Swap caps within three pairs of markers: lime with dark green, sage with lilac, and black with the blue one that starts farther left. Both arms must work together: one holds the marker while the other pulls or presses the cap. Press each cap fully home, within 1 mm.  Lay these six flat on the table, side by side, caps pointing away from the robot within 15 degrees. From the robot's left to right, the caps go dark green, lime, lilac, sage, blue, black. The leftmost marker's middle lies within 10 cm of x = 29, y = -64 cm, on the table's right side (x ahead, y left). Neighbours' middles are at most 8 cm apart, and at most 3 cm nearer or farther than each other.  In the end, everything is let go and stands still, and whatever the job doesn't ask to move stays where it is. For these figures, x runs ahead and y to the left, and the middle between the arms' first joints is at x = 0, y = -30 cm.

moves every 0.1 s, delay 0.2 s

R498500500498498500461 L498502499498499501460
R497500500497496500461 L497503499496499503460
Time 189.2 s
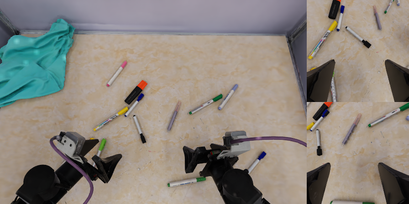C570 R534662276473540588594530515087 L468660273557531576582470451087

R493500500493490499472 L493506498491497507460
R489497502490486499500 L490506497488496510483
R485493504488481498500 L487504498485494513488
R480488504487477498500 L483507497483494515500
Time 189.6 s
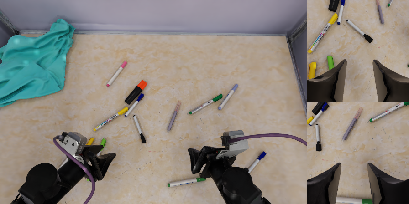C570 R533665274470546584594530517049 L467663271555538574583470453040

R478489501487475497500 L481512494481494518500
R479492498486474496500 L479517491479494520500
R480494496486473494500 L477516490479495521500
R481494496486473493500 L476512490479496521500
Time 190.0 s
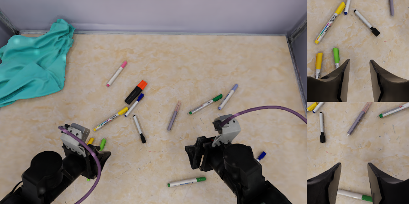C570 R530664276459558570591531528049 L464663271546555569589474462032

R483494496487473493500 L477510490480497522500
R484494495487473492500 L476510489480498522500
R486495495488475492500 L477515488481499521500
R488494495489477492500 L477517489483499519500
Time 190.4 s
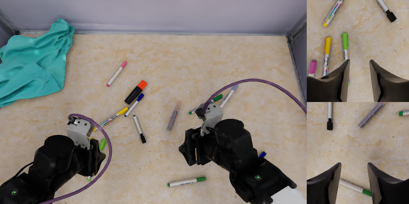C570 R524664276449570550585531543049 L460666269532575557594483469032

R491495494491480493500 L481515490487500516500
R491494493492480493500 L484511493491500513500
R492494494492480493500 L488506497494500510500
R491493495493482493500 L491503500496500508500
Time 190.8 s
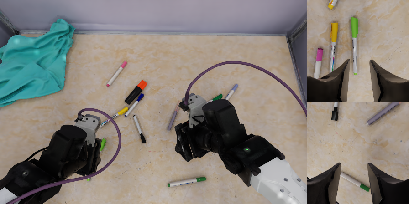C570 R521664277448579531578530555049 L455672266519588543596494472032

R490494494493481493500 L493500501498500506500
R489494492493480492500 L494498502500500504500
R491494493494482494500 L495496502501500503500
R492494493495485495500 L496496502
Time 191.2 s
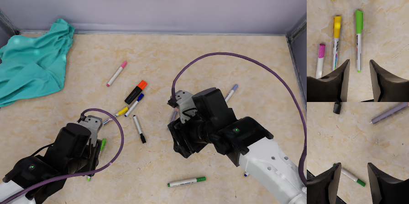C570 R519664277451585518572528563049 L453674265514591539596497472032

R495494492495487496500 L496496502
R495493493497490498500 L496496502
R495492495498493499500 L497496502
R496493495499495500500 L499496502
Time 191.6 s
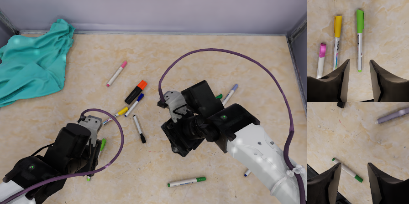C570 R518665277455589508566527570049 L453674265513591539596498472032

R496492497499496501500 L500497502
R495492499500496501500
R495493499500497502500
R497497498
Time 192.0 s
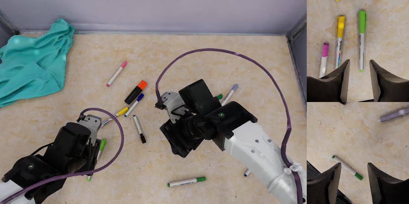C570 R518664276456590506564527572049 L452673266511591539596500472032

R498500497
R500500499
hold
hold
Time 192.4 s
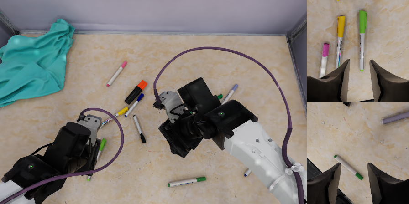C570 R517663275455589505562528573049 L452673266511591539596500472032

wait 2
L501504500
L502508500
L503518500500501500500
L504525500
L503528498
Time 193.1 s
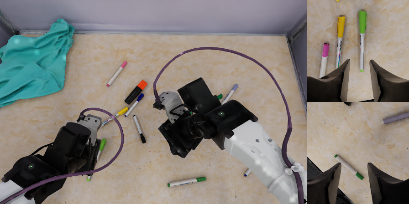C570 R517663275454589504562529573049 L452673266512591540596500472032

L501529496
L501525498
L501523498
L501521497
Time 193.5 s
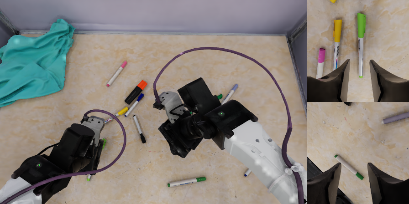C570 R517663275454589504562529573049 L453678267512591540596500471032

L500520496
L500519496
L499520495
L499517494
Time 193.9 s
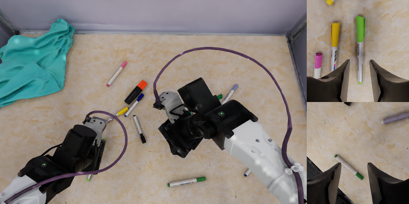C570 R517663275454589504562529573049 L454682267512591541596500471032

L498516494
L498515494
L498515494
L497515493
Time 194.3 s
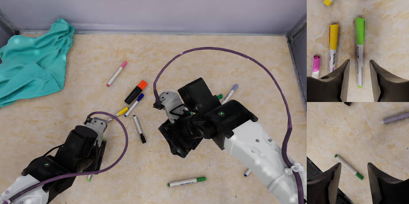C570 R517663275454589504562529573049 L454684268513590541596500471032

L497513493
L497512492
L497512492
L497512492
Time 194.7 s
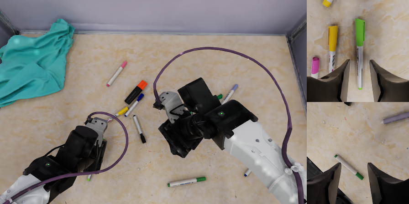C570 R517663275454589504562529573049 L454685268513590541596500471032

L498510493
L499506496
L500503498
L499503497
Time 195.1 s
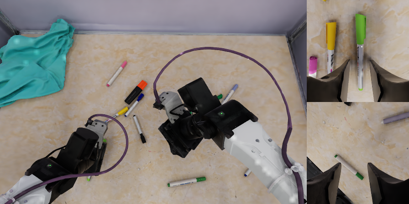C570 R517663275454589504562529573049 L453687267512591540596500471032

L498503497
L498503497
L498503497
L498503497
L498503497
L498503497
L498503497
L498503497
R500500500499497501500 L498503497498500500468
R501499500498495502500 L498503497498500500468
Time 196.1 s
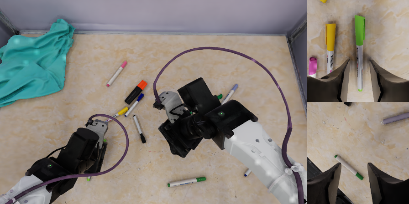C570 R517663275454589504562529573049 L454687267512591541596500471032

R502498499495489505500 L497503496498500501480
R504495499493483507500 L497503496498500501492
R504496496491481508500 L497503496498500501492
R502499492491480508500 L496503496498500501492
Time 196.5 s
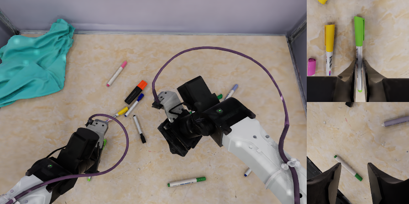C570 R516663276452588501558531575049 L454687267513590541596499471009

R499503486492484507500 L496501496
R497503485493488505500 L496499496
R498500487495492504500 L497490496
R499498490496495503500 L497481496
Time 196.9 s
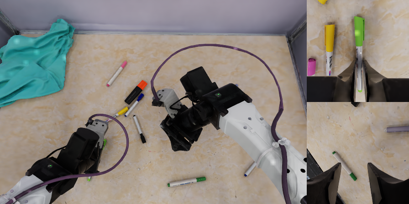C570 R516665277448585488545539581049 L454687267513590541596499471009

R500497491497496502500 L497466496498501502492
R500497492497497502500 L499452498499502502492
R501497492497498501500 L507445504503507503492
R501497492497498501500 L513446507505512504492
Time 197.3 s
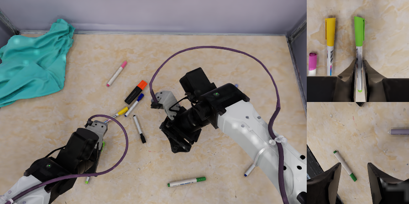C570 R516665276447583485541540582049 L453685265511592537596500471009

R501497493497498501500 L517459505506518508492
R501498495 L517469505506521510492
R500498498 L518476506507523512492
L519479509508524512492
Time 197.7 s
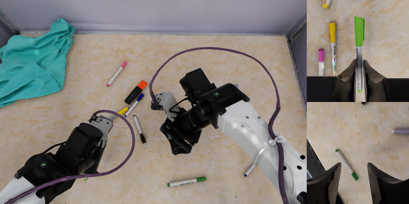C570 R516665275447583483539542581049 L457673266512591539592505461009

L520481511510525512492
L521480513511525511492
L522480515513525509492
L524480518514525508492
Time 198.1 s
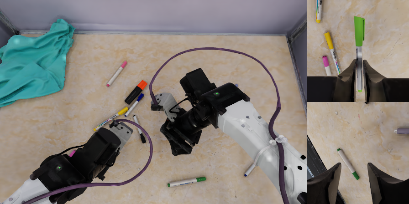C570 R516664274446582482538543581049 L463672265510591540579517441009

L527480519515525506492
L529480520516526506492
L531480520517526505492
L531480520517526504492
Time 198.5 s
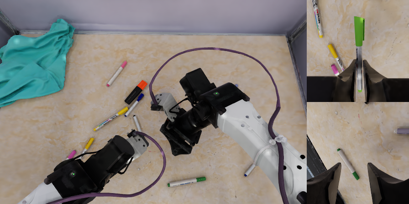C570 R516664274446582481539543581049 L468671266511589544559529425009

L531481519518526503492
L530483518517525502492
L529486516517526502492
L529487515517526502492
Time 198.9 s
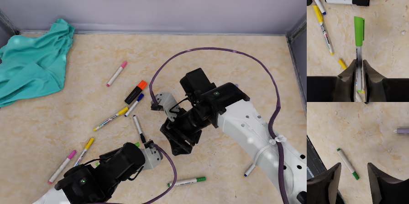C570 R516664274446582482539543581049 L475670269519584551538542417009

L530487515518526501492
L532486515518526500492
L534485514518527498492
L536485514518527497492
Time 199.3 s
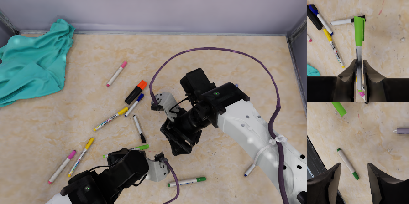C570 R516664274446582482539543581049 L481671271528579555515553417009

L538485512518528495492
L540485511517529494492
L541485511517529493492
L540483510516527492492
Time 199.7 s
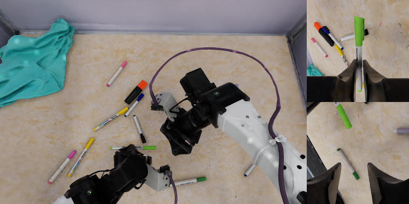C570 R516664274446582482539543581049 L486672273539572558496564423009

L535482510514523492492
L531481509512520491492
L528481509511517491492
L525483509510515491492
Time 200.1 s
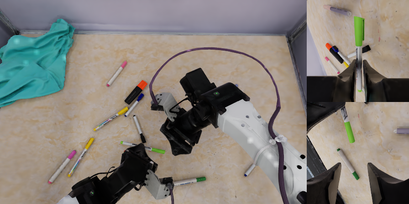C570 R516664274446582482539543581049 L493673274552566554480571433009

L523484508509514492492
L519483508508512492492
L518482508508511492492
L518483508508511492492
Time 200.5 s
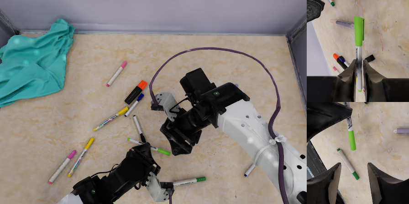C570 R516664274446582482539543581049 L497674275560562551474575439009

L516484507506509493492
L514484506505507494492
L511482506504505494492
L510482506504504494492
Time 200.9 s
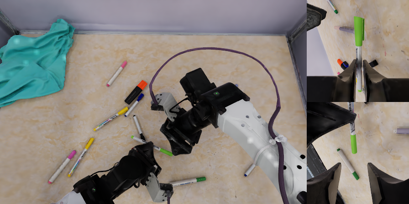C570 R516664274446582482539543581049 L499674275564559549471578444009

L510483506503503494492
L509483506503503494492
L508484505503502495492
L507486504502502496492
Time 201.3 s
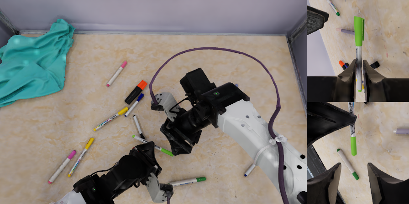C570 R516664274446582482539543581049 L500674276566558548471579445009

L506488503502501497492
L505489503502501497492
L504489504502500497492
L503490503
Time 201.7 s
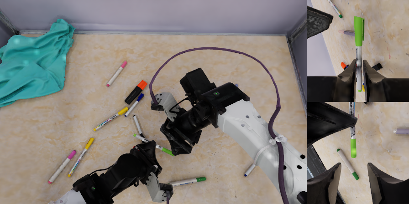C570 R516664274446582482539543581049 L501673276568556547472580446009

L502493502
L501495501
L500498500
hold
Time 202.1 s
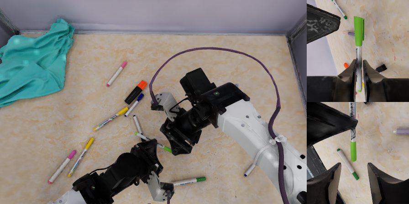C570 R516664274446582482539543581049 L502670277570554548473581448009

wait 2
R498503498
R495507497
R493511495
R492514493
R493516490
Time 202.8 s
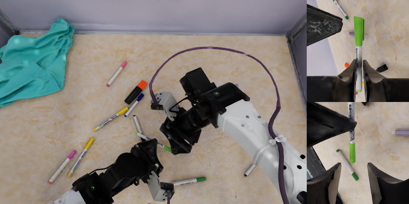C570 R515664275445582483539543582049 L502670277570553548474581448009

R493517488
R494516488
R495516489
R495517489
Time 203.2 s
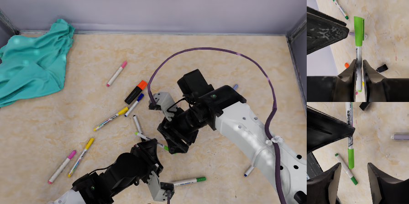C570 R514666276445582485539542582049 L502670277570553548474581448009

R496516488498499499500
R497514488498498498500
R498512489497498498500
R499508490498499499500
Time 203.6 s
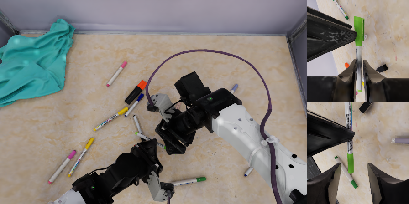C570 R512668275444582485539542582049 L502670277570553548474581448009

R499508491
R499507491
R500507490497499498500
R500506490497499498500
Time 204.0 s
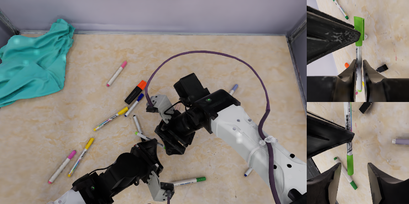C570 R512669275444582485539542582049 L502670277570553548474581448009

R500504493
R501503495
R502502498
hold
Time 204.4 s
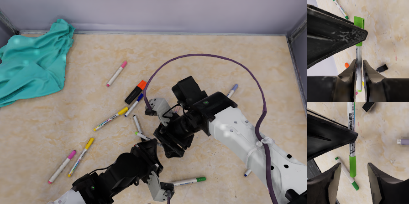C570 R512671273445582483539543582049 L502670277570553548474581448009

hold
R501500499500500500460
R501500500500500500460
R501500499500500500464
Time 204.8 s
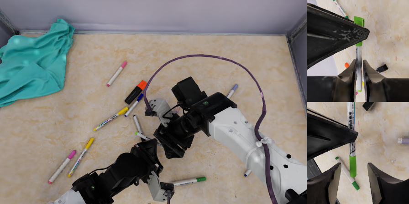C570 R512671273446582483539543582043 L502670277570553548474581448009

R501500501500499500490
R501500501500499500491
R501500501501499500491
R501500501
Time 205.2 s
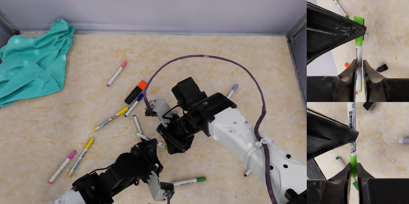C570 R512671272446582482539543581010 L502670277570553548474581448009

R500500501
R500500501
R500500500
R500500501
R500500501
R502500500
R503500499500500499491 L499501500500499501492
R506500498499500498491 L499500500500498502492
R509499496499499497491 L499500500501498502492
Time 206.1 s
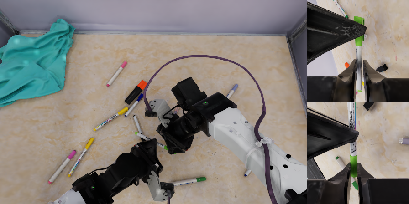C570 R512671272446582482538543582010 L502670277570553548474581448009

R509499496499499497491 L499500500501498502492
R510499495499499497491 L499500500501498502492
R512499495499500497491 L498500501500497502492
R513499495499500497491 L497500502500497502492
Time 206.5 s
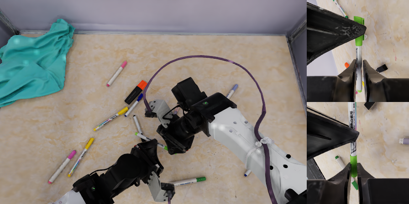C570 R512671272446582482537543582010 L502670276569553548474581448009

R514499494499500497491 L497500502501497502492
R516499494499501497491 L497500502501497502492
R515499494498501497491 L498500502
R515498495499502497491 L498499503
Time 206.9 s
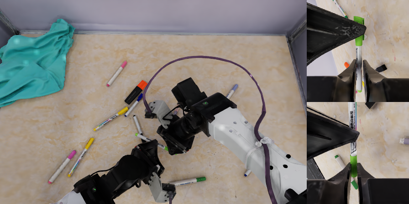C570 R512671272446582481536543583010 L503670276568554549474581447009

R514497496499502496491 L498498504
R514497496499502496491 L498499504
R514497496499502496491 L498499504
R514497496499502496491 L498499503
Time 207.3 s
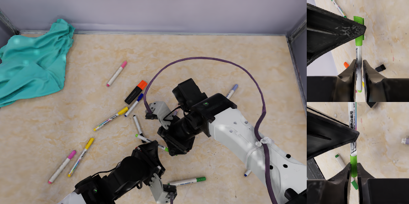C570 R513671271446582480535543583010 L503670275568555549473581447009

R513497495499502496491 L498499503
R512499495498502496491 L497501502
R510501495498501496491 L496503501
R505501496498501498491 L498503500
R492498500500499503491 L503502496498504499492
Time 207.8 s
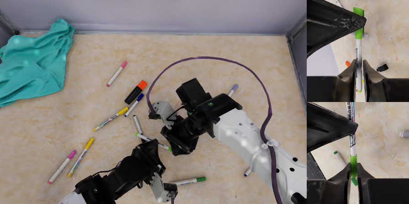C570 R517671271449584481538542582010 L502669277566554552474581448009

R486496504502499506491 L506502493498505499492
R485496506503499506491 L506502493498505499492
R486496506503499506491 L506502493498505499492
R487496506502499506491 L506502493498504499492
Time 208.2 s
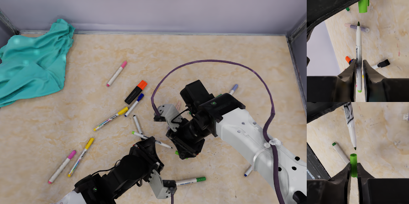C570 R520672269453586479542543580010 L501669278564554555475582448009

R489496504502499505491 L504502495499503499492
R492497504501500503491 L502502496
R493497504501500503491 L502502497
R493497504 L502501497
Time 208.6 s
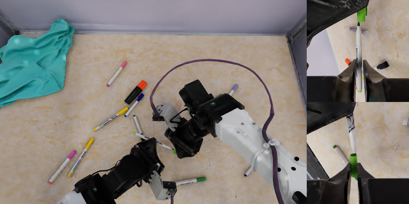C570 R519672269451585479540543581010 L501670278565555553474581448009

R494497504 L502499499
R495497504 L502499499
R495497504 L502499499
R495498504 L503499499
R496499503 L503498499
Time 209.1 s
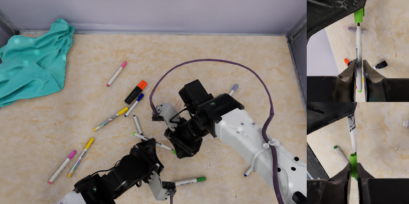C570 R518671269450584479540543581010 L501670277565555552474581447009

R496499502 L503498499
R496499502 L503499498
R500499500 L502499499
R504499499 L501499500500502499492
R512500495501500502491 L498499501
R519500492501501503491 L495499502499503498492
R523500490 L495499502499503498492
R525501487 L494499503
